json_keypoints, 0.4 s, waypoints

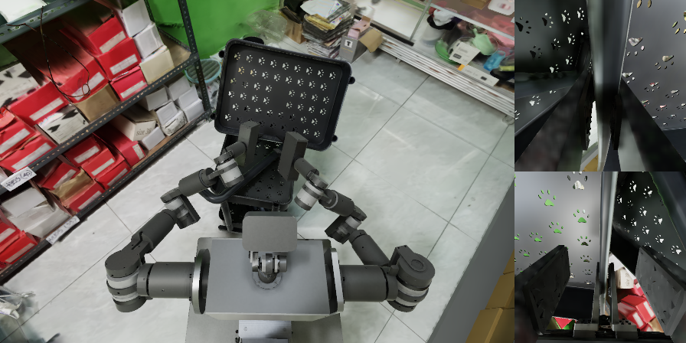R 519 -50 563, 81 36 -46, -54 17 -82, 48. L 568 27 540, 73 -38 -58, 55 -18 81, 9. Camera -131 18 1430, 52 1 -86, 2 -100 0
{"right": {"points": [421.4, -93.0, 617.8, 537.1, -55.4, 590.4, 500.3, -43.8, 534.7]}, "left": {"points": [481.1, 71.7, 608.7, 576.5, 24.0, 551.7, 560.3, 29.3, 527.7]}}

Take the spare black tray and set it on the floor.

{"right": {"points": [367.3, -109.3, 645.3, 483.2, -67.7, 627.5, 450.6, -53.9, 571.2]}, "left": {"points": [478.0, 90.2, 616.1, 567.6, 44.3, 550.1, 555.5, 47.6, 534.5]}}
